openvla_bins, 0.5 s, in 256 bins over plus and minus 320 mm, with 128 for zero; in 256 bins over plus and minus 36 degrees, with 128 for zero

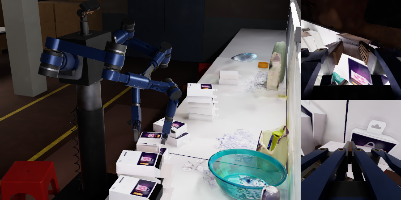R 69 222 1873, -15 76 63, -17 61 -78, 0. L -71 215 1907, 4 97 -23, 16 22 96, 35. Camera 946, 0 -94 -34

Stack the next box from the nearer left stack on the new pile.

132 129 128 128 128 128 0 126 128 129 128 128 128 118
